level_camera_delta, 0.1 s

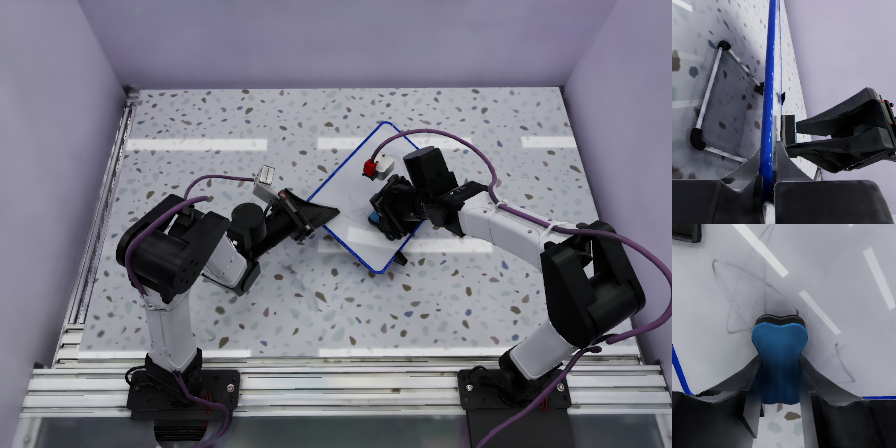R 105 884 500, -54 75 39, 61 4 79, 28. L -8 869 516, 73 10 67, 30 -94 -19, 3. Camera 969, 0 87 49, 100 0 0

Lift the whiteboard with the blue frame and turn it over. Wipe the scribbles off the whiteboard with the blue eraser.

R494494510505502503472 L500500500500500500497
